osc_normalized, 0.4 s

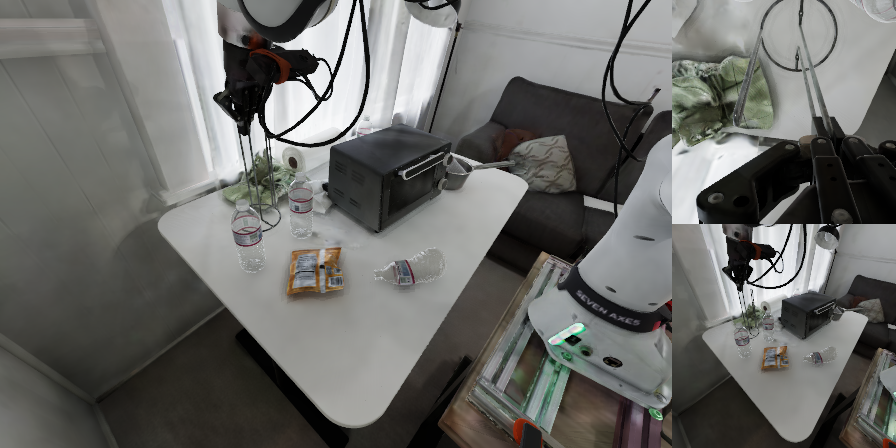R 681 292 311, 25 4 -97, -23 97 -2, 5. Camera 134 559 539, 53 -56 -64, -69 -72 7

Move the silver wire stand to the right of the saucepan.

[0.003, 0.000, 0.000, 0.004, 0.007, 0.005, 0.99]
